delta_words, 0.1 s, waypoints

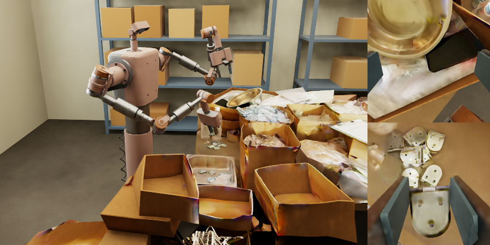R 184 746 1876, 31 90 31, 71 0 -71, 32. L 275 448 2166, 27 96 -8, -87 21 -44, 78. Camera 868, 0 34 94, 100 0 0

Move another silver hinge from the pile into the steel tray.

R near 30 tipaway 0 close 32 L right 0
